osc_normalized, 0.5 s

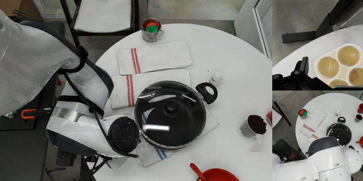R 288 -169 96, -43 24 -87, 14 97 19, 88. Camera 451 -351 765, 0 46 -89, 100 -6 -2

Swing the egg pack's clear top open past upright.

[0.001, -0.047, -0.011, 0.226, -0.048, -0.240, -1.00]
